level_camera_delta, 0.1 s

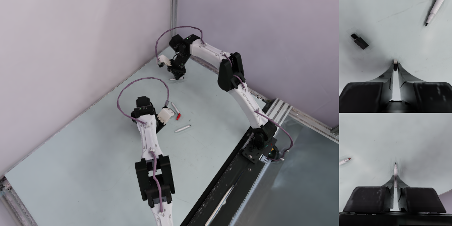R 35 797 701, -43 90 -7, -14 1 99, 8. L -82 818 357, 22 95 21, 67 1 -74, 12. Camera 834, 0 86 51, 100 0 0

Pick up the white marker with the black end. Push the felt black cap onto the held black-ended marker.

R499470490492501506492 L499481498500500500488
